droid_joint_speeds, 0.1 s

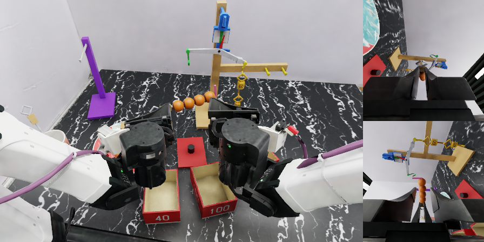R joints 60 95 39 53 58 86, 322 4 195, 100 3 -3, -3 -12 -99, 42. L joints -53 81 22 55 -68 -99, 309 131 187, 96 27 -4, 1 10 99, 15. Camera -106 12 552, 72 13 -68, 16 -99 -2

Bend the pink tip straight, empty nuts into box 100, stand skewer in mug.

[-0.01, 0.00, 0.00, 0.00, 0.00, 0.00, 0.53, -0.02, 0.01, 0.01, 0.00, -0.02, 0.00, 1.00]
